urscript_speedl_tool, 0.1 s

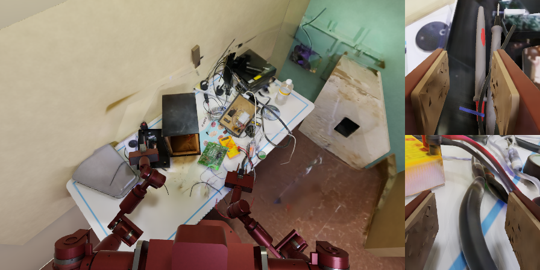R 219 1160 433, 29 31 90, 96 -10 -28, 36. L -326 1096 512, -27 66 70, 96 15 23, 22. Camera 1198, 0 88 48, 100 0 0

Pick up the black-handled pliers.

speedl(in_tool([-0.050, 0.007, 0.072, -0.05, -0.04, -0.04]), a=5) # right
rq_move(137) # right
speedl(in_tool([0.048, -0.010, -0.072, 0.00, 0.02, -0.02]), a=5) # left
rq_move(185) # left
